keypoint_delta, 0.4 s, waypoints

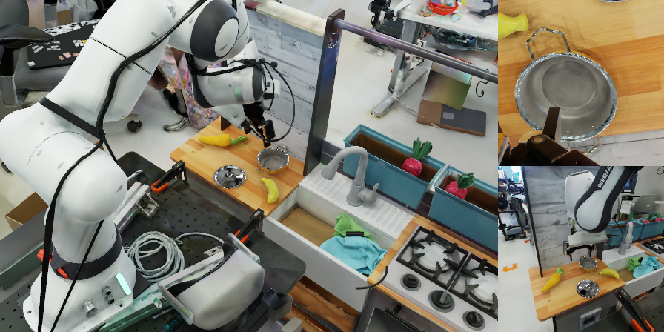R 27 975 1103, 15 99 0, -63 9 77, 85. Camera 1061, 0 70 71, 100 0 0

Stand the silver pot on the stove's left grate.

R505507506506498502506499502
